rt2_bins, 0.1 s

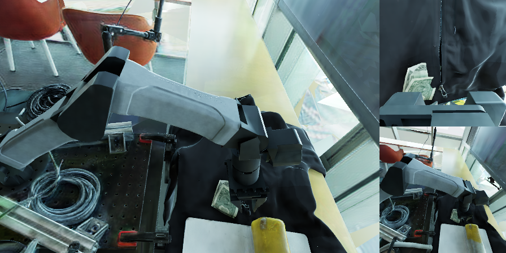R 551 -33 56, 30 1 -95, 95 2 30, 26. Camera 359 -226 538, 7 67 -74, 99 4 13

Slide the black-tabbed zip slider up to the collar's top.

0 129 128 127 128 128 128 165
